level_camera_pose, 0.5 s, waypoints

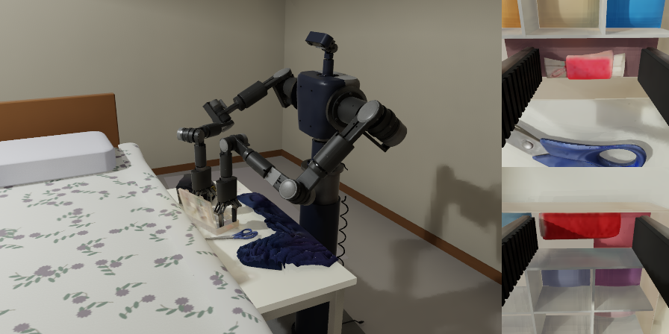R -204 856 1794, 1 100 1, 73 -1 69, 59. L -92 855 1673, 1 100 0, 73 -1 69, 59. Camera 879, 0 34 94, 100 0 0
R449714699501600501573499569059 L477714668501600500573499569059

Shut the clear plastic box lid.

R448683689481596481570527566061 L481688672500600500573500569054
